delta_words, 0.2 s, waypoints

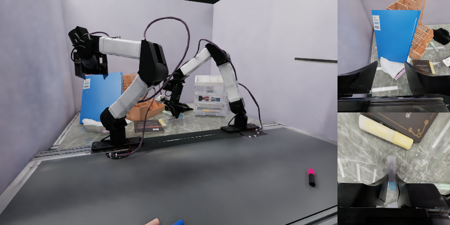R 36 272 996, -27 94 -21, -60 1 80, 22. L -359 26 835, -24 30 92, 97 0 25, 86. Camera 307, 0 24 97, 100 0 0

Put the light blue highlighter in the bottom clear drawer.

R right 32 up 59 away 12 tipaway 2 cw 5 tipleft 2 close 22 L right 0 open 1
